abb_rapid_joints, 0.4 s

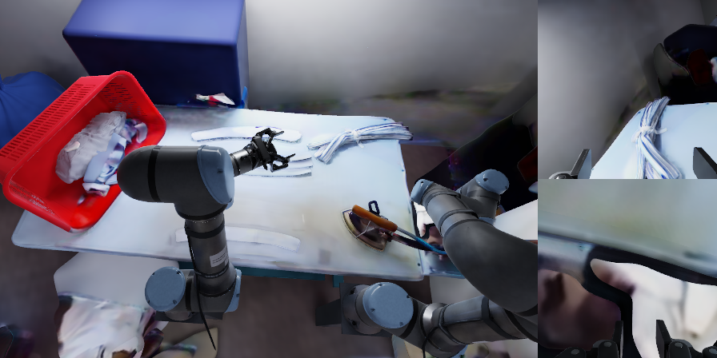R joints -113 -96 -130 -44 90 -127, 333 -598 45, 1 0 -100, 97 24 1, 31. L joints -86 -114 -136 52 33 35, 499 -17 236, 57 -81 -17, -80 -49 -34, 87. Camera -90 32 1072, 47 1 -88, 6 -100 2
T_ROB_R: MoveAbsJ [-113.4,-96.0,-129.6,-44.2,89.8,-127.2], vmax, fine, tool0;
T_ROB_R: g_MoveTo 31.4;
T_ROB_L: MoveAbsJ [-86.4,-114.2,-136.0,51.7,32.7,35.5], vmax, fine, tool0;
T_ROB_L: g_MoveTo 86.7;

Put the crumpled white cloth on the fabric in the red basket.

T_ROB_R: MoveAbsJ [-113.4,-98.2,-130.2,-41.5,89.9,-127.4], vmax, fine, tool0;
T_ROB_R: g_MoveTo 31.8;
T_ROB_L: g_MoveTo 87.2;
